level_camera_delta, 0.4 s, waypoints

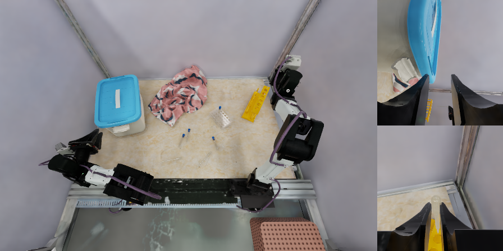R 437 603 636, 22 8 97, 97 1 -22, 10. L -446 644 323, -5 7 100, 1 -100 7, 28. Camera 859, -3 87 48, 100 3 0

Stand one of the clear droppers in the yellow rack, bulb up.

R501567494502500502490 L500500500500500500501
